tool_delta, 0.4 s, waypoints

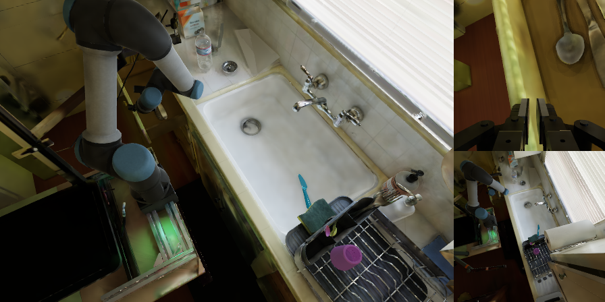R -424 993 778, -46 79 40, 88 39 26, 8. Camera 1121, 0 87 48, 100 0 0

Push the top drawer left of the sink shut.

R438461500492494566492
